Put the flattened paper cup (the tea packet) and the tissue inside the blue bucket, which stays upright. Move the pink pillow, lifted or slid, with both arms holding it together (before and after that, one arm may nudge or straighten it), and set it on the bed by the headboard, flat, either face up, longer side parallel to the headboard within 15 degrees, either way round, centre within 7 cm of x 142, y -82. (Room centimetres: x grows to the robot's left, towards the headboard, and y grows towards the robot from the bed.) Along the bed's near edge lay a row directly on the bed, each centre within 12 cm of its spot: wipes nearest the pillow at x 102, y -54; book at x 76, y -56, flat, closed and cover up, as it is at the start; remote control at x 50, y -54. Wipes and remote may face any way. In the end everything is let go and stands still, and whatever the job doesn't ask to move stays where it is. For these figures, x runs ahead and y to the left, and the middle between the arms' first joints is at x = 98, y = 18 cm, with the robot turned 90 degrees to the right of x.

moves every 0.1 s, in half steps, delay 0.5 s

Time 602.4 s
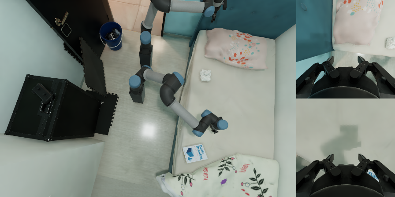C577 R642833253508600501539497408085 L657778519517598501489503401085

R335504323500520509500
R305504312501522512500
R353504363501516507500
R344504368501516507500
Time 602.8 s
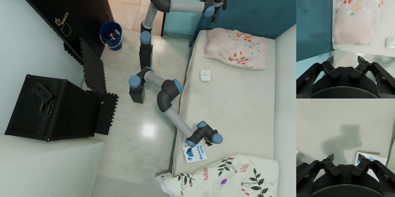C577 R624833227503600499531498405085 L657778519517598501489503401085

R369504395501512507500
R404502425502508505500
R438502453500506504500
R465502476
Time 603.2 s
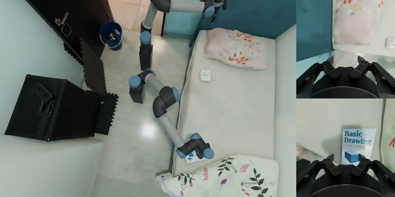C577 R603833203499600499522499402085 L657778519517598501489503401085

R481502487
R491502496
R495502498
hold
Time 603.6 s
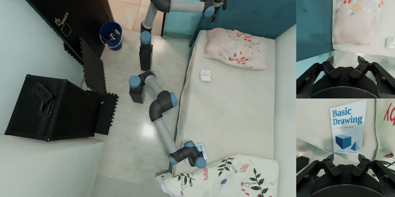C577 R588834192497600499517500402085 L657778519517598501489503401085

hold
hold
hold
hold
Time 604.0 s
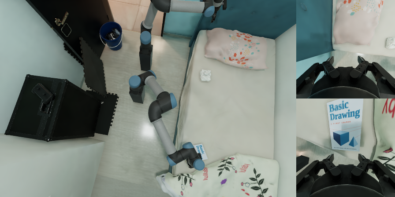C577 R586834190496600499517500401085 L657778519517598501489503401085

R496512498496498498500
R493522497490498498500
R487532494486498496500
R485530494484498497500
R487532494486498496500
R489534495488498497500
R491536496492498499500
R493538497494500499500
